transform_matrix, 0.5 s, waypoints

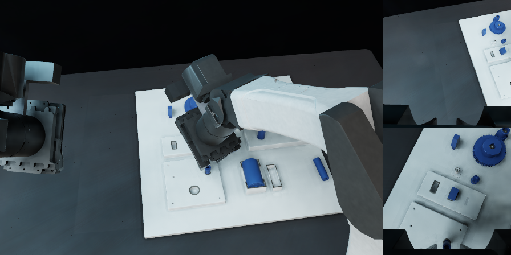R 352 -99 48, 41 18 -89, 39 -92 -1, 34. L 297 169 178, 59 -16 -79, -26 -97 0, 30. Camera -112 -3 708, 64 -9 -76, -15 -99 -2
right matrix: 0.824 0.389 0.411 0.352 0.344 -0.921 0.183 -0.099 0.450 -0.010 -0.893 0.048; gripper: 0.034
left matrix: 0.762 -0.262 0.592 0.297 -0.206 -0.965 -0.161 0.169 0.613 0.001 -0.790 0.178; gripper: 0.030

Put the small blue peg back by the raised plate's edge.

right matrix: 0.826 0.397 0.401 0.352 0.358 -0.918 0.172 -0.097 0.436 0.002 -0.900 0.038
left matrix: 0.763 -0.263 0.590 0.297 -0.208 -0.965 -0.161 0.169 0.612 0.000 -0.791 0.178
